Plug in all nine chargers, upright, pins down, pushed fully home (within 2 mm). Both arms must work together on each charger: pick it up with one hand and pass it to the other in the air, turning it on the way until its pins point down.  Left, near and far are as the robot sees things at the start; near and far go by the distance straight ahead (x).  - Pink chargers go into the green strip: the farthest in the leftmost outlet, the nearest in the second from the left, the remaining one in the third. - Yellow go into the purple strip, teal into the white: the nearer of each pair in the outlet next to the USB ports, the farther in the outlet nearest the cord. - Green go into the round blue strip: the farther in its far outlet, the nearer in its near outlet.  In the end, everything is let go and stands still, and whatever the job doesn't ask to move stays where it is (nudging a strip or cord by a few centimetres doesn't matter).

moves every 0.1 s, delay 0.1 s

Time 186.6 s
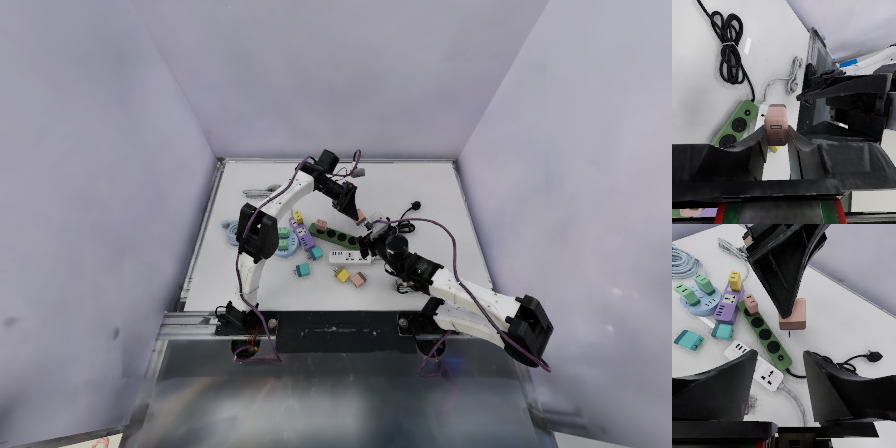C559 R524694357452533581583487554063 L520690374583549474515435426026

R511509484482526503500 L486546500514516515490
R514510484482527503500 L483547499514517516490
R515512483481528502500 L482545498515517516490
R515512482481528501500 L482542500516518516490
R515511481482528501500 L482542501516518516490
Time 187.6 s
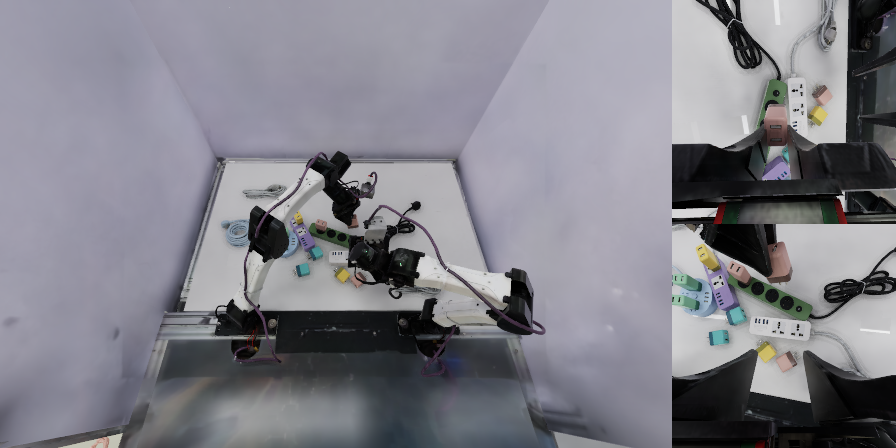C559 R521696342486565575599515506063 L515700375561576476489478403026

R517508481486522498500 L479539502516518516490
R517508482487520498500 L479535502517518516490
R516507486491514497500 L481527504518517513490
R514507490494509496500 L483519506519516511490
R512505493496504495500 L486516507515512508490
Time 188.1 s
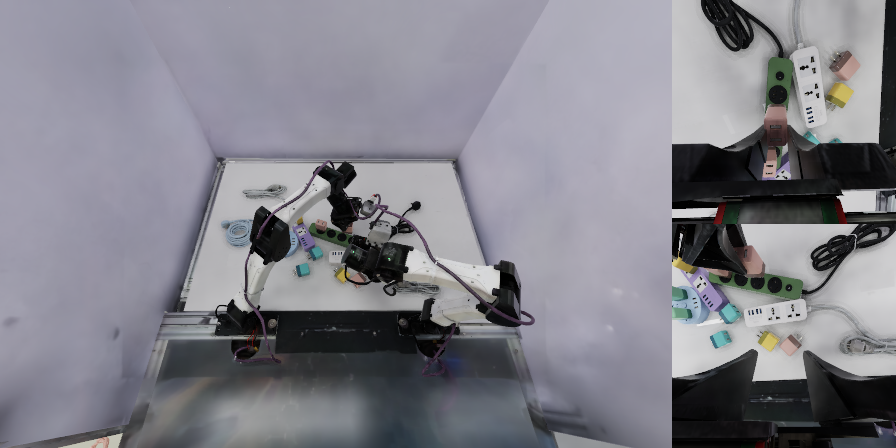C559 R523697337498574567597518484063 L511710374546587480472493404026

R510504496498502495500 L488517507511508507490
R508503497498501495500 L490520507507505506490
R508502497499501495500 L490523505505503506490
R507502498499500495500 L491523503504503506490
R505501499499500496500 L491519502503503506490
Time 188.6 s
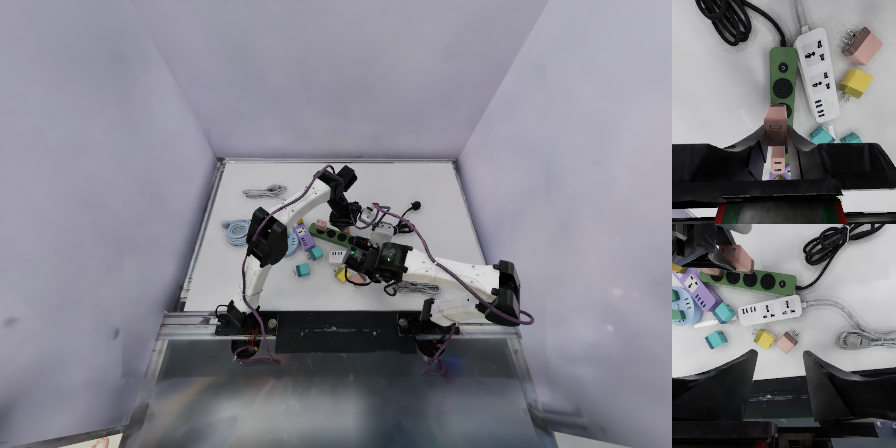C559 R525698336501575566597515482063 L510713375543589485466501406026

R503501500 L492514502503502505490
L492511501502502505490
L491511500501501505490
L491511499501501505490
L491511499500501505490
